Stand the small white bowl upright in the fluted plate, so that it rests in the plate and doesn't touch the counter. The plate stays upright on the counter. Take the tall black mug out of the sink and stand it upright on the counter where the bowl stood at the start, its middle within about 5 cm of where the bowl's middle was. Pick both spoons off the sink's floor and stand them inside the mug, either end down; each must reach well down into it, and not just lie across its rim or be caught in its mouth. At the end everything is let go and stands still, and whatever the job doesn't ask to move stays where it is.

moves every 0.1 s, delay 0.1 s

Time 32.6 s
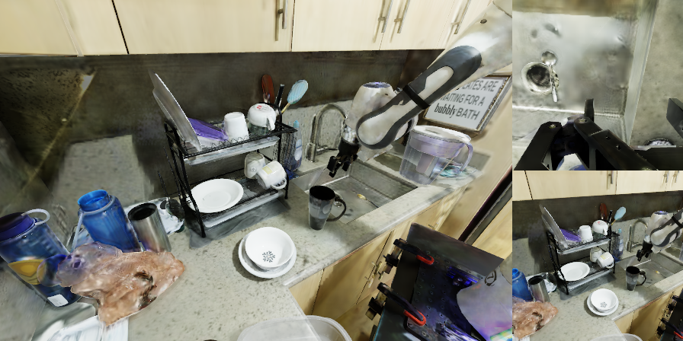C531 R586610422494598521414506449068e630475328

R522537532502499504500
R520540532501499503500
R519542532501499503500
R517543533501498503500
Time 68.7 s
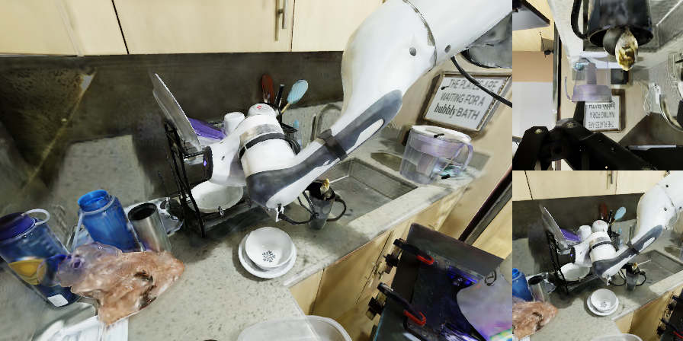C531 R545583379577542548447501585083e589492322

hold
hold
hold
hold
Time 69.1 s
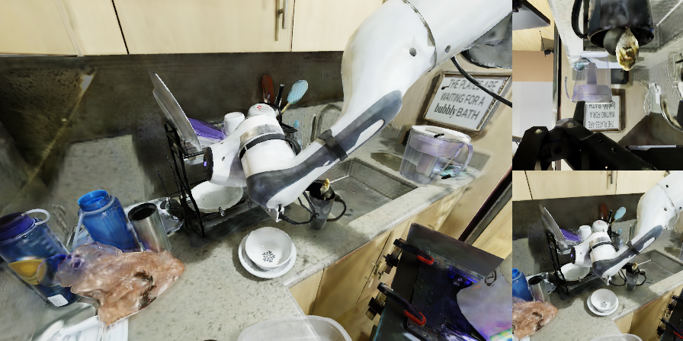C531 R545583379577541548447501585083e589492322

done
